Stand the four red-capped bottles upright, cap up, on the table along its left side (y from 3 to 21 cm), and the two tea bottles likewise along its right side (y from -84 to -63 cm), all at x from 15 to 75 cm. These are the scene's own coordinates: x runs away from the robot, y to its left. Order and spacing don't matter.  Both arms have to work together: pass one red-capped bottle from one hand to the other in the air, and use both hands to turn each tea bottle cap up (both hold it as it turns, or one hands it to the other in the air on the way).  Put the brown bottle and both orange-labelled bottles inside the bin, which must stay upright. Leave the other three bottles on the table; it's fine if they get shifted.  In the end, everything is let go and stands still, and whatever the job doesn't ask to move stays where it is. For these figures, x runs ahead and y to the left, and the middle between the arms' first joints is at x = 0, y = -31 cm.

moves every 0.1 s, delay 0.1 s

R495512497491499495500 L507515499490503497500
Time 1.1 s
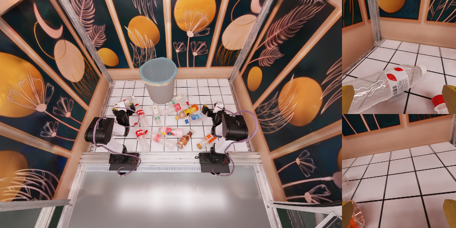C559 R572709395497520598599517500097 L406704396471517594596498529098

R490524493482497491500 L514531498480506494500
R474524487473490480500 L521540493468507489500
R463518483469485470500 L528539491462507484500
R455507485472480466500 L532529488459506481500
R456507484472479465500 L532526481455504481500
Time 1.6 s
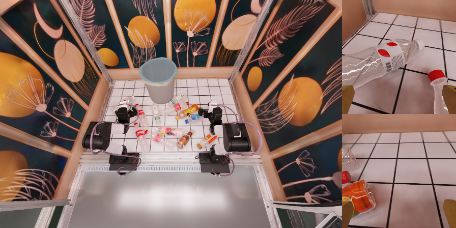C559 R561711393489539591599501512097 L410714395478544587597498525098

R461515484472478465494 L530521469451501482494
R462515484473477465494 L529513458448499483494
R462509486477475466494 L528499454449497484495
R461507487479474466500 L527491452449494485500
R463505486481472466500 L527491455450492487500
